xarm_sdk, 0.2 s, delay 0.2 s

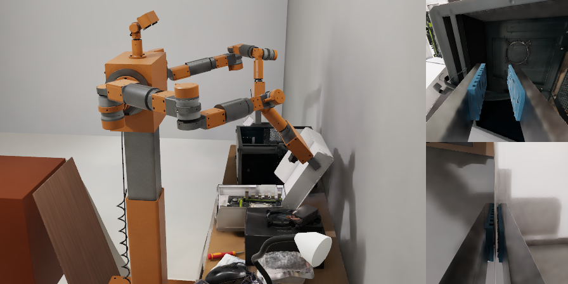R 660 -320 261, 64 15 -75, -17 98 5, 2. L 468 162 254, 3 -33 -94, -7 94 -33, 22. Camera 473 -1775 862, -10 93 -34, 99 10 0
right.set_servo_cartesian([659.9, -319.5, 261.0, 176.0, 41.1, -172.9])
right.set_gripper_position(23)
left.set_servo_cartesian([467.7, 162.5, 254.2, -160.6, 0.3, -175.3])
left.set_gripper_position(214)

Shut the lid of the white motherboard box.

right.set_servo_cartesian([636.3, -322.2, 266.7, 176.5, 46.0, -173.0])
right.set_gripper_position(0)
left.set_servo_cartesian([467.6, 162.4, 254.3, -160.6, 0.3, -175.4])
